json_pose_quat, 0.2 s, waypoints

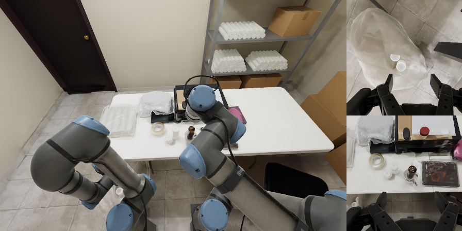R 372 -139 434, 47 -1 -88, -1 -100 1, 87. L 276 374 -86, 2 -2 -100, -85 -53 0, 70. Camera -82 -50 982, 66 0 -75, -4 -100 -3
{"right": {"position": [0.372, -0.139, 0.434], "rotation": [0.005, 0.970, -0.006, 0.244], "gripper": 0.087}, "left": {"position": [0.276, 0.374, -0.086], "rotation": [0.006, 0.875, -0.485, 0.015], "gripper": 0.070}}

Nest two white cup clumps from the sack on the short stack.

{"left": {"position": [0.275, 0.448, -0.249], "rotation": [-0.001, 0.875, -0.484, -0.005]}}
